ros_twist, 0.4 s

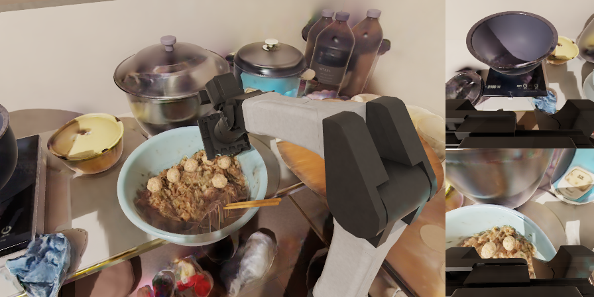R 417 -284 111, 62 -6 -78, -9 -100 0, 58. L 329 300 214, 72 0 -69, 0 -100 -1, 73. Camera -43 -72 596, 68 -31 -67, -42 -91 0

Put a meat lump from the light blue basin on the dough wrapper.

right_twist: {linear: {x: 0.000, y: 0.000, z: -0.024}, angular: {x: 0.00, y: -0.01, z: 0.00}}
right_gripper: {position: 0.058}
left_twist: {linear: {x: 0.000, y: 0.000, z: 0.000}, angular: {x: 0.00, y: 0.00, z: 0.00}}
left_gripper: {position: 0.073}
